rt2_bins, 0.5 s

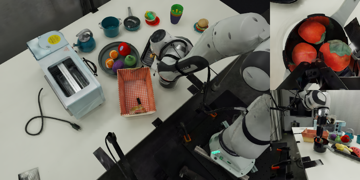R 416 -66 92, -22 -28 -93, -57 -74 36, 45. Camera 113 469 1059, 35 -29 -89, -65 -76 -1

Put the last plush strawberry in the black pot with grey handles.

0 128 128 128 128 128 128 237
